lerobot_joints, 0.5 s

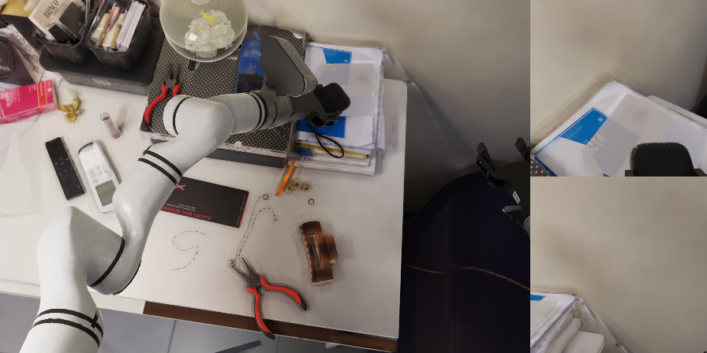R joints 10 117 -54 -84 -110 -52 120, 523 -319 125, 92 26 -29, 27 -96 -1, 62. L joints -69 -108 93 37 116 46 -139, 597 -21 89, 53 -54 -65, -76 -64 -9, 55. Camera 121 27 889, 37 5 -93, 13 -99 0
{"right_j1.pos": 10.3, "right_j2.pos": 117.5, "right_j3.pos": -53.6, "right_j4.pos": -84.0, "right_j5.pos": -110.4, "right_j6.pos": -51.8, "right_j7.pos": 119.8, "right_grip.pos": 100, "left_j1.pos": -69.0, "left_j2.pos": -107.6, "left_j3.pos": 92.8, "left_j4.pos": 36.7, "left_j5.pos": 115.6, "left_j6.pos": 46.2, "left_j7.pos": -139.2, "left_grip.pos": 89}

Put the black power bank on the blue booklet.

{"right_j1.pos": 10.3, "right_j2.pos": 117.5, "right_j3.pos": -53.6, "right_j4.pos": -84.0, "right_j5.pos": -110.4, "right_j6.pos": -51.8, "right_j7.pos": 119.8, "right_grip.pos": 100, "left_j1.pos": -69.0, "left_j2.pos": -107.6, "left_j3.pos": 92.8, "left_j4.pos": 36.6, "left_j5.pos": 115.5, "left_j6.pos": 46.1, "left_j7.pos": -139.2, "left_grip.pos": 100}
